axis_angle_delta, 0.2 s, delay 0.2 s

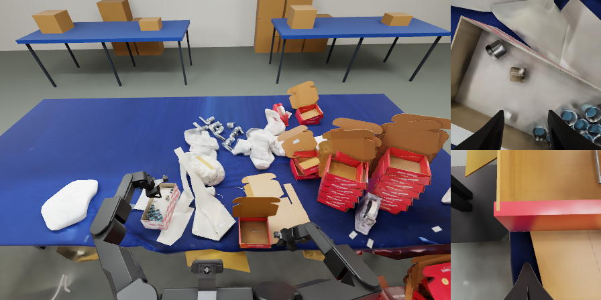R 323 -332 13, 0 53 -85, 100 -2 -1, 0. L 569 332 139, 10 -27 -96, -94 -35 0, 41. Camera -82 -64 1146, 70 1 -71, -1 -100 -2

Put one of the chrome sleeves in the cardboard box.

right position: 0.1 0.1 -0.2; rotation: -0.26 0.92 -0.28 0.8
left position: 0.4 -0.4 -1.0; rotation: 0.65 -0.44 0.62 0.4; gripper: 4.2
